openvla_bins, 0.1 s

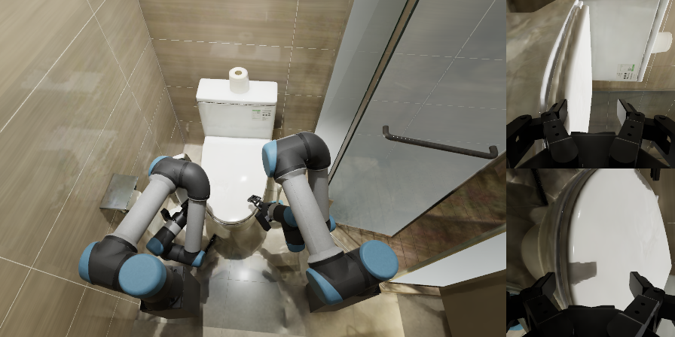R 4 186 1296, -57 -3 82, -50 -78 -37, 85. L -272 154 1295, 53 -66 53, 6 -59 -80, 60. Camera 1641, 0 -55 -84

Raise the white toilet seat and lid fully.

128 128 128 129 127 127 255 128 128 128 128 128 127 180
